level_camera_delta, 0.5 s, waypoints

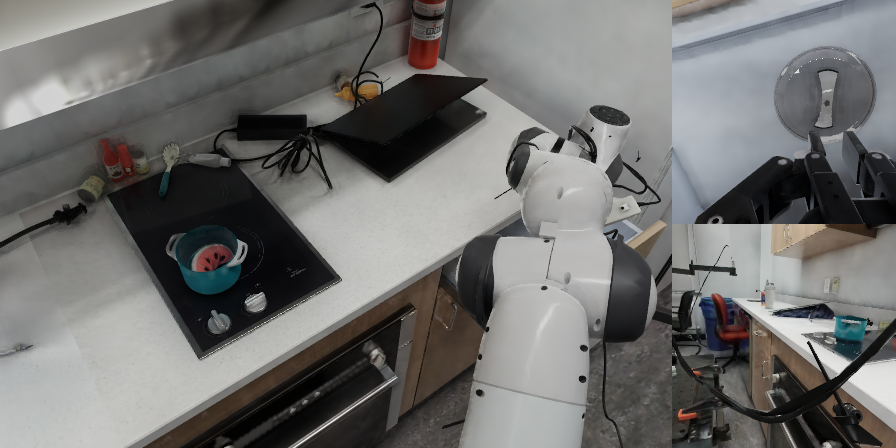R 470 938 812, -1 100 4, -94 1 -35, 21. Camera 1077, 0 74 67, 100 0 0

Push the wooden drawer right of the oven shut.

R543447423496471507501
